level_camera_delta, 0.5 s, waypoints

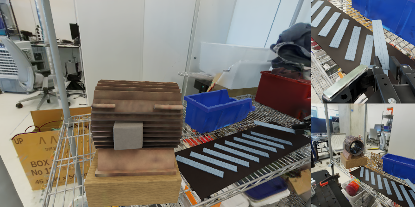R 549 284 472, -82 46 35, 30 -17 94, 22. Camera 365, 3 42 91, 100 -7 0

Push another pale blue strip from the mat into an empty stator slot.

R351397418553485496478
